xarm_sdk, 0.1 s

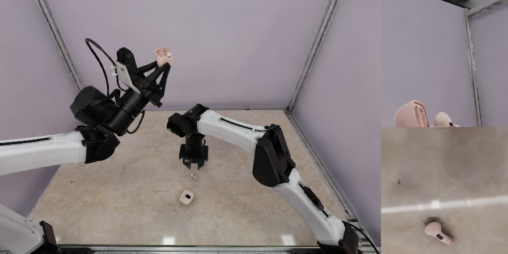R 303 -15 63, 0 0 -100, -9 -100 0, 27. L 305 63 470, 62 -60 50, -66 -75 -7, 20. Camera -153 -16 674, 75 2 -67, 1 -100 -2
right.set_servo_cartesian([302.8, -14.8, 63.3, -179.9, 0.1, -5.3])
right.set_gripper_position(255)
left.set_servo_cartesian([305.4, 63.0, 470.1, -8.1, -59.5, 145.4])
left.set_gripper_position(193)

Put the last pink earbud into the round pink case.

right.set_servo_cartesian([303.0, -10.0, 48.2, -180.0, 0.0, 6.1])
right.set_gripper_position(249)
left.set_gripper_position(0)
